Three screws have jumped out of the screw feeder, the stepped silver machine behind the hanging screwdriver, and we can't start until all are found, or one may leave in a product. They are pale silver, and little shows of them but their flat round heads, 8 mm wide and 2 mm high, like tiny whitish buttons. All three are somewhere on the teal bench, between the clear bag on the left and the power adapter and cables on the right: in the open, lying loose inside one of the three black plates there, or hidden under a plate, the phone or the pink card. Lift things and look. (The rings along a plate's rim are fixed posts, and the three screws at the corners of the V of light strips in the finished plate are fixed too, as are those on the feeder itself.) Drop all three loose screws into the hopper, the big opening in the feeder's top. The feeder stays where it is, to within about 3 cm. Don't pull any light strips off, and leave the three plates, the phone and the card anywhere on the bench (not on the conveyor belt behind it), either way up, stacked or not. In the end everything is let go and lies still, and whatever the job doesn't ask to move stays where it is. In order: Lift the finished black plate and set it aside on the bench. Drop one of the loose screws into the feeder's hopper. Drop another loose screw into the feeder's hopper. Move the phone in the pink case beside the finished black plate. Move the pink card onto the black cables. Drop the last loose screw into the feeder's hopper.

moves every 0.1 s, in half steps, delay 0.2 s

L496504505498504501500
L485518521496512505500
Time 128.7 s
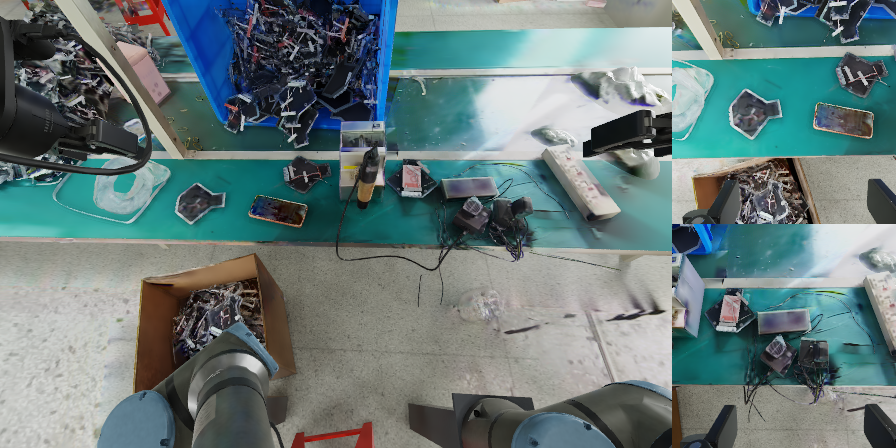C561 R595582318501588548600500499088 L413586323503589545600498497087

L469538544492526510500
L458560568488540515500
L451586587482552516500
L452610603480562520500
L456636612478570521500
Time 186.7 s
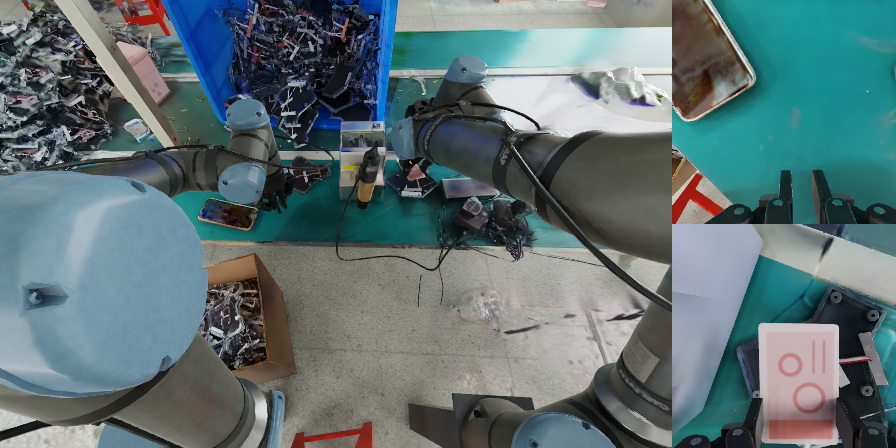C561 R550673381485599502592513536054 L455675357501600501567499574017

R519516378508506487490
R519514404507504488490
R515510438505502492490
R507504474
R501502494
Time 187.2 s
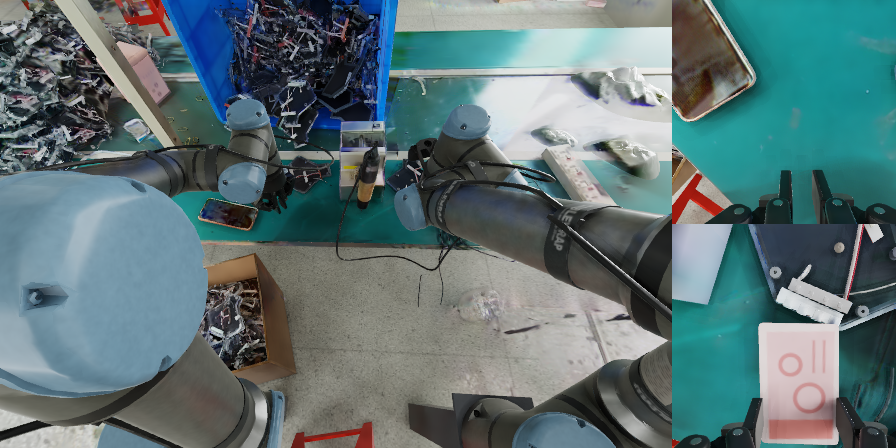C561 R554676354496600508595502532054 L455675357501600501567499574017

hold
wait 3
R500510500
R500518500
R500522500
R502522499
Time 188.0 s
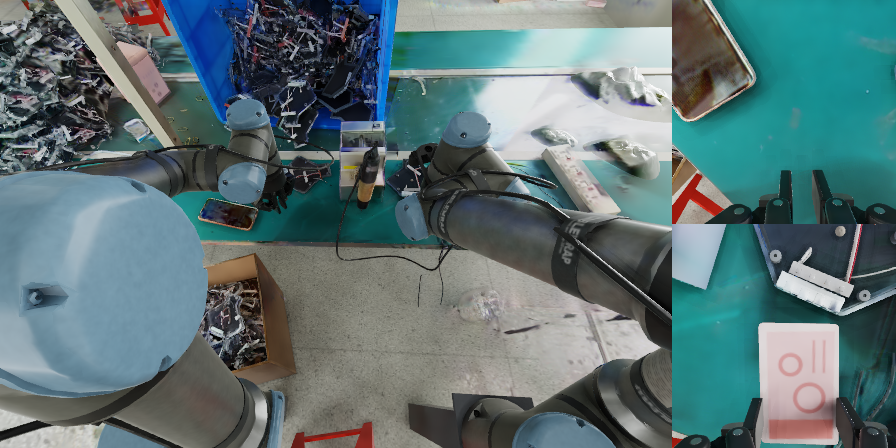C561 R554677352497600509595500532054 L455675357501600501567499574017

R502522499
R502524499
R502524499
R502522499
R501520497
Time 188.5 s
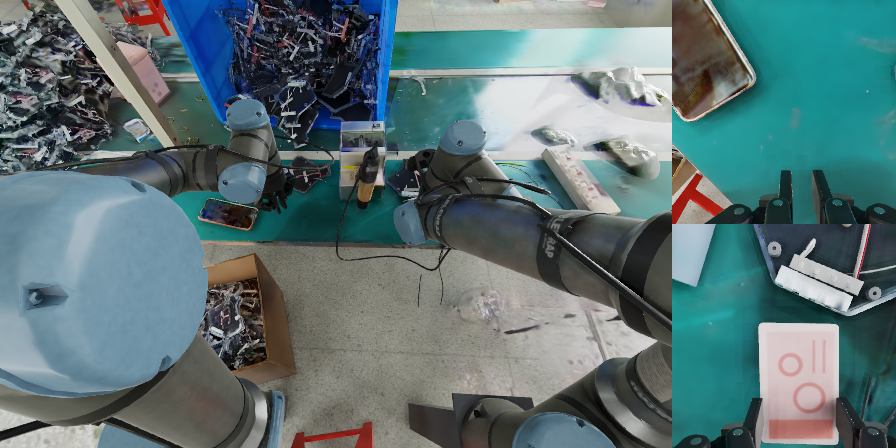C561 R554682352497600509595500532054 L455675357501600501567499574017

R502516499
R502512499
R502510499
R502506499500500500514
R502502499500500500512
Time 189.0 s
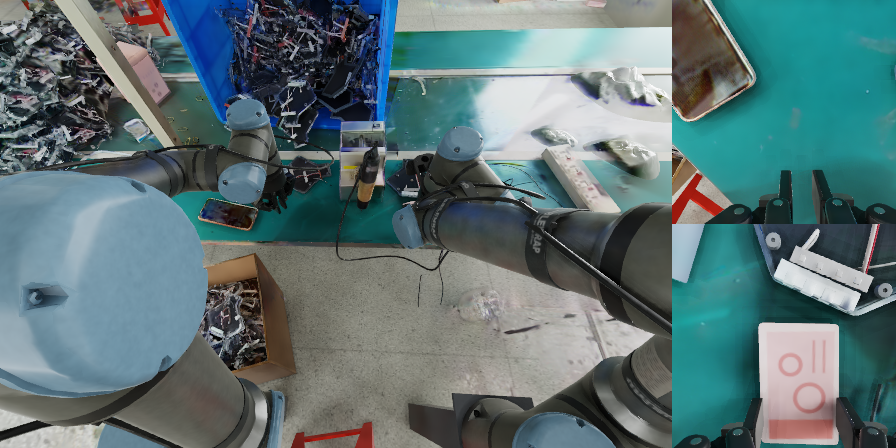C561 R554686352497600509595500532054 L455675357501600501567499574017

R502500499500500500512
hold
R501488497
R502476499
R500466500
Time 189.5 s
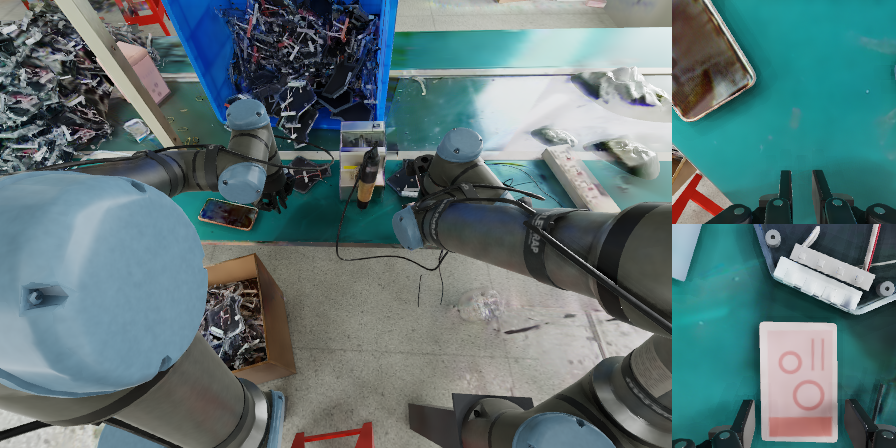C561 R554686352497600509595500532066 L455675357501600501567499574017

R499464503
R499464503500500500460
R498464501500500500460
R498478501500500500460
R500490500500500500468
